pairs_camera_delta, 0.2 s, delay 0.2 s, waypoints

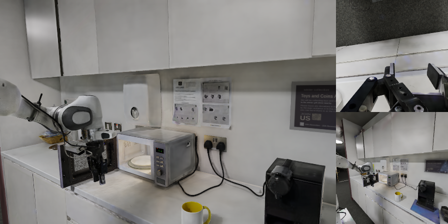R -277 277 914, 11 99 5, -67 4 75, 55. Camera 564, -2 -99 -13

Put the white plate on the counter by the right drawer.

position x=+41 y=+6 z=+132 rotation rx=+20.8 ry=+14.5 rz=+8.2 grip=-33
